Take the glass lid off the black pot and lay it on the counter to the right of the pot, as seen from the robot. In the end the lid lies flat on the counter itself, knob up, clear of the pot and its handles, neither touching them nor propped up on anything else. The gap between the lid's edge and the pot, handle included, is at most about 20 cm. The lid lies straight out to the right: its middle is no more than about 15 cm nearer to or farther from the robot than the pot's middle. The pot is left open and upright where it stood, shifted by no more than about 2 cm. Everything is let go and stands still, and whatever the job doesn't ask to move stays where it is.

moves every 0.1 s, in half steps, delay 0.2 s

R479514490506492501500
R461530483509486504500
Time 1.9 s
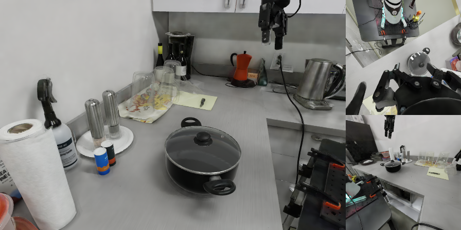C529 R571530404503593464426478436088e651446343

R427554466517476505500
R406572456521468506500
R391590450525462507500
R384598446527458507500
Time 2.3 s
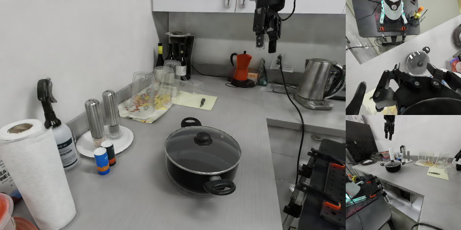C529 R564534401503595469430480431088e649446343

R383606448529458507500
R383608452529456509500
R386614455527458509500
R388618457525460507500
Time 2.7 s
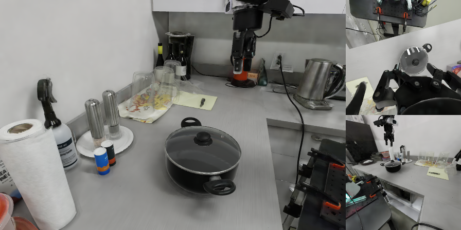C529 R546548392503598483445487417088e642446344

R401616463521466506500
R410612469519472506500
R431594479514482503500
R446578486508492501500
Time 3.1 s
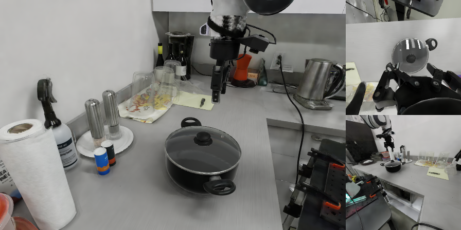C529 R530565384501600495464496407088e631448348

R464546497
R475520504
R482502507
R486494508
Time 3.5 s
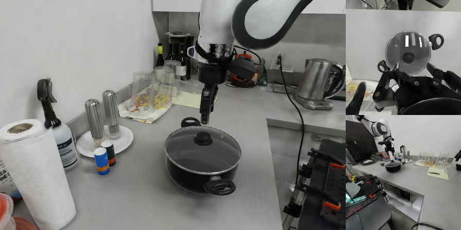C529 R524578380500600499469499405088e622451352

R491492506
R493494507
R493496505
R496498501
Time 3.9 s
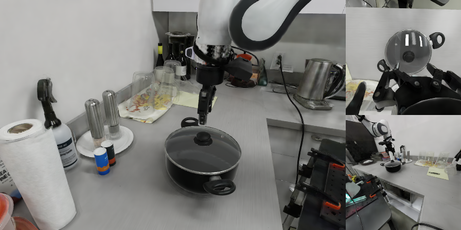C529 R523578381500600499469499405088e620451352

hold
hold
hold
hold
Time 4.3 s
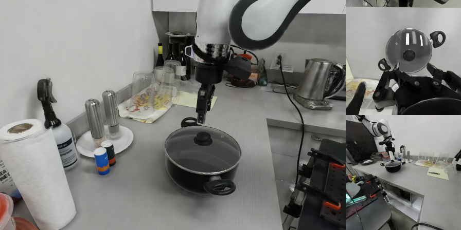C529 R522577382500600500469500405088e620452352

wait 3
R504522501
R506544501
R504544501
R504552503
R503552505
R505548505
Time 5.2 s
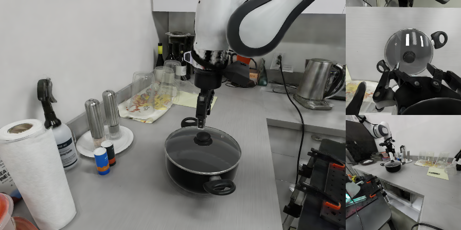C529 R522581381501600500469500405088e618453353

R507542505
R507532507
R507526507
R508522510
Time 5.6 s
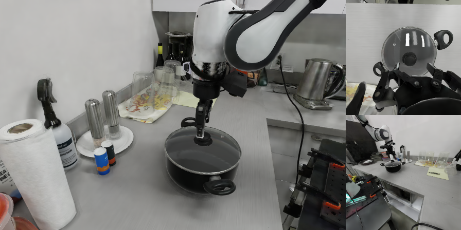C529 R522588381502600499469500405088e614455355

R508522510
R508522510
R508522510
R509518508
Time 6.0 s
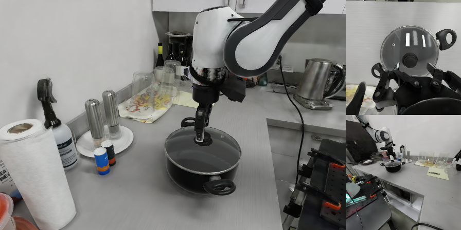C529 R522591381502600499469500405088e612456356

R509514508
R509508508
R509504508
R509502508
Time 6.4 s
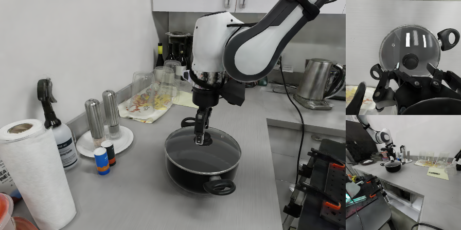C529 R522594381502600499469500405088e611456357

R509502508
R509502506
R508498503
R506496501
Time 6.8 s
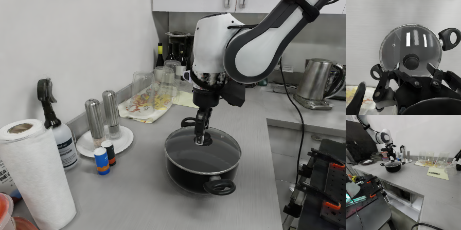C529 R522594382501600499469500405088e611456357

R502494500
R502492498
R502492498
R502494498
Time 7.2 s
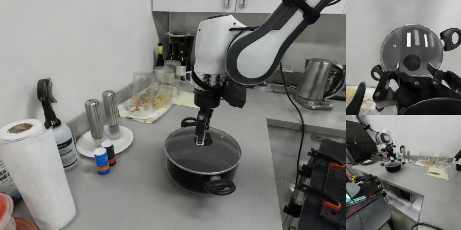C529 R523595382500600500468500405088e611456357

hold
hold
hold
hold
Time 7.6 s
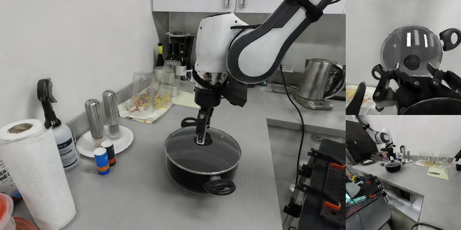C529 R523594382500600500468500405088e612456357

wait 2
R500502500500498500460
R500502500500498500460
R500502500500498500460
R500502502500500500460
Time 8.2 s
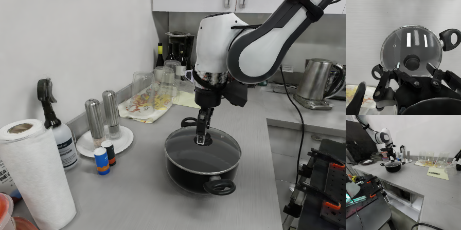C529 R523594382500600500469500405080e612456357

R500502502500500500460
R500500502500500500460
R498502500500498500460
R498502500500498500460
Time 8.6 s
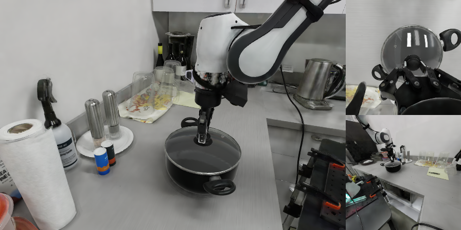C529 R523594382500600500468500405046e612456357

R498502500500498500460
hold
hold
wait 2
R498476500
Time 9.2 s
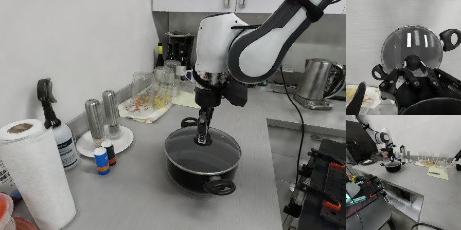C529 R523594382500600500469500405046e612456357

R498450500
R498420500
R498392500
R496400499
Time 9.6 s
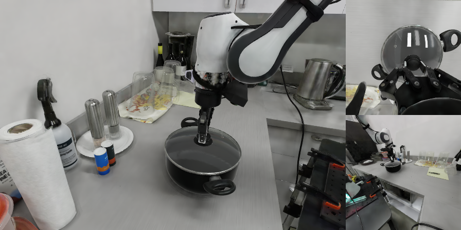C529 R523593382500600500470500405046e613455356

R497420495
R499446492
R499466492
R499476494
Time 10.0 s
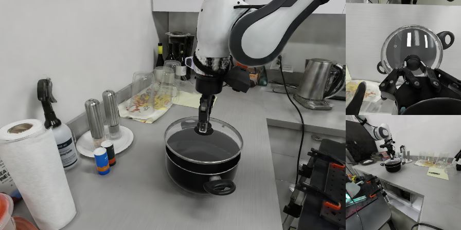C529 R523584383500600502471502404046e617453354

R498484498
R498490500
R498496502
hold
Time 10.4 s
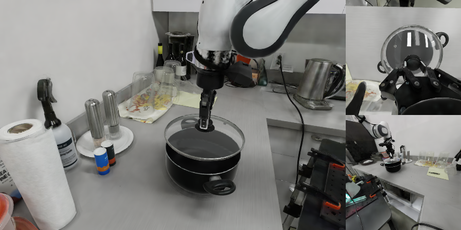C529 R523580382500600500470500405046e619452353

R499502504
R499502504
R499502504
hold
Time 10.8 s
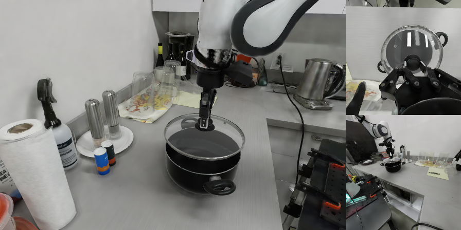C529 R523580382500600500469500405046e620452352

hold
hold
hold
hold
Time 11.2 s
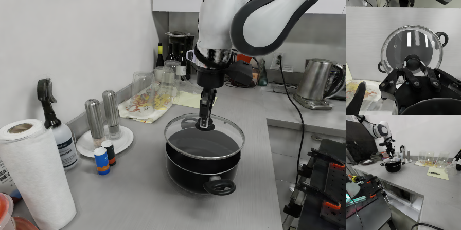C529 R523580382500600500469500405046e620452353

hold
R506500523
R516500546
R532496583
R546494612
R558492637
R564490648
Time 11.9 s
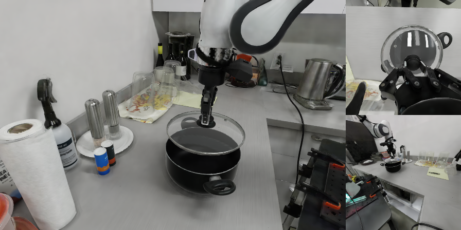C529 R526580388500600500470500405046e621452354

R568488651
R566488650
R562490648
R560494649
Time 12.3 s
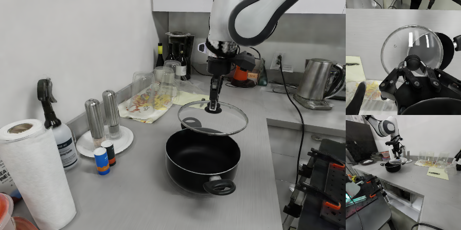C529 R536578411500600500469500405046e623452358

R558500651
R555508653
R554530650
R550552648
